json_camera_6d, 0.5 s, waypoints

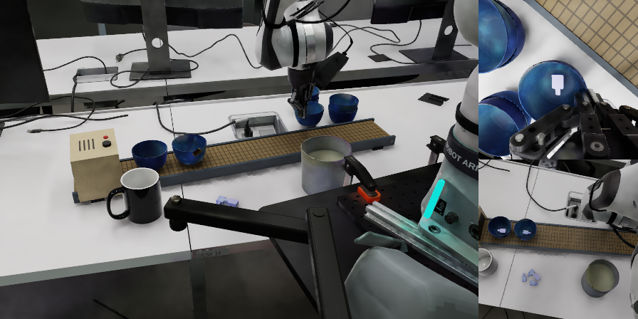R 183 -133 1325, 10 75 65, -56 58 -59, 4. Camera 667, 0 -84 -54
{"arm": {"position": [0.183, -0.133, 1.325], "rotation": [0.823, 0.300, -0.481, -0.558, 0.584, -0.589], "gripper": 0.004}}

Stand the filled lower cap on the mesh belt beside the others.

{"arm": {"position": [0.131, -0.137, 1.257], "rotation": [0.941, 0.181, -0.286, -0.333, 0.644, -0.689], "gripper": 0.000}}
